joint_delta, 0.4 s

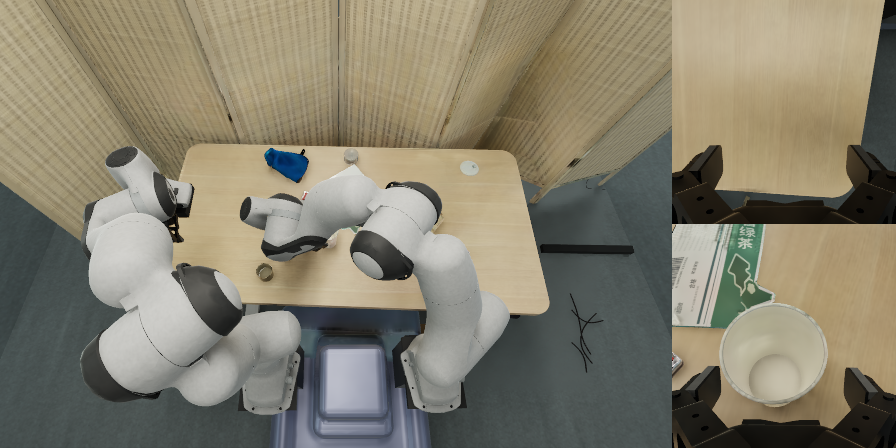R joints 41 31 12 -110 -37 108 105, 398 87 89, 13 -61 -78, -97 -24 2, 85. L joints 11 -20 24 -144 10 126 72, 348 495 258, 0 0 -100, -100 -1 0, 85. Camera -141 31 1173, 47 1 -88, -1 -100 -1

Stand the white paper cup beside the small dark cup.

R493521486484479548521500
